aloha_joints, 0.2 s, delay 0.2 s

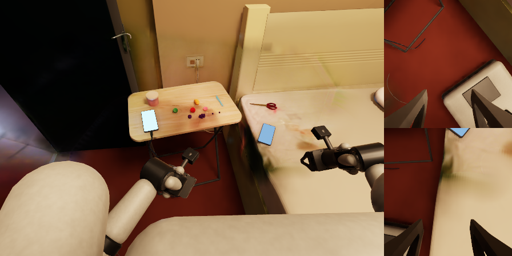R joints 22 42 23 -123 18 62 -29, 451 -386 114, 52 9 -85, 18 -98 1, 52. L joints 17 35 -26 -136 11 73 -1, 383 78 85, 36 -26 -90, -58 -82 0, 48. Torso joints 640. Base. Camera 62 61 702, 69 -2 -72, -2 -100 0
[0.291, 0.604, -0.456, -2.369, 0.200, 1.272, -0.016, 0.53, 0.391, 0.736, 0.407, -2.145, 0.308, 1.074, -0.499, 0.57, 0.640, 0.000, 0.000, 0.000]

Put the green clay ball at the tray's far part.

[0.291, 0.604, -0.456, -2.369, 0.200, 1.272, -0.016, 0.54, 0.391, 0.736, 0.407, -2.145, 0.308, 1.074, -0.499, 0.58, 0.640, 0.019, -0.002, 0.010]
